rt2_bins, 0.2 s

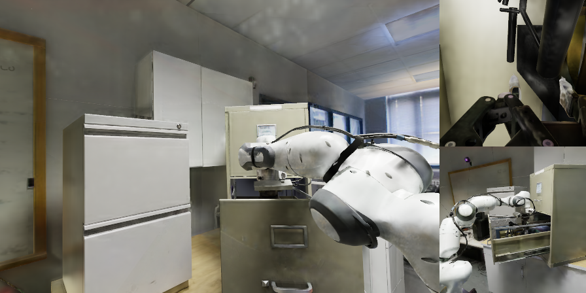R 618 -153 256, -3 0 -100, 70 72 -2, 51. Camera 46 515 552, 80 -60 3, -60 -80 -3

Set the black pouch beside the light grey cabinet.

0 128 128 128 128 128 127 224
